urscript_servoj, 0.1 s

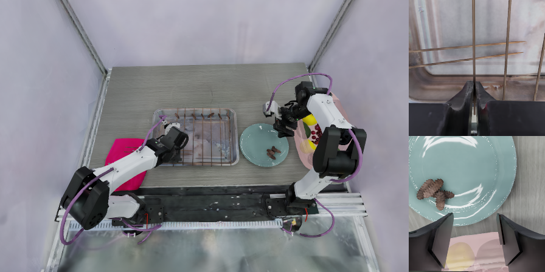R joints -8 95 73 -65 -27 -87, 307 -298 102, 10 45 -89, 98 -18 2, 60. L joints -40 76 43 -32 -18 -32, 226 160 60, 50 -3 -86, -7 -100 -1, 2. Camera -154 37 941, 47 -1 -88, -5 -100 -1
servoj([-0.1368, 1.6626, 1.2754, -1.1398, -0.4789, -1.5173]) # right
rq_move(76) # right
servoj([-0.7017, 1.3199, 0.7445, -0.5610, -0.3165, -0.5637]) # left
rq_move(250) # left

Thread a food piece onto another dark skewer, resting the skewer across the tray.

servoj([-0.1445, 1.6640, 1.2701, -1.1622, -0.5123, -1.5331]) # right
rq_move(78) # right
servoj([-0.7035, 1.3267, 0.7351, -0.5367, -0.3397, -0.5783]) # left
rq_move(255) # left
